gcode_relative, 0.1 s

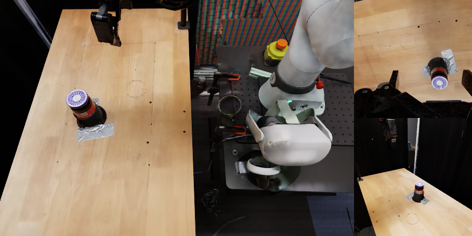R 467 93 400, 7 -19 -98, 12 98 -18, 87. Camera 326 463 725, 4 -45 -89, -100 -7 -1

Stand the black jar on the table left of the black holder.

G91 G1 X10.3 Y0.7 Z-11.5 A0.6 B0.2 C0.5 S87.4
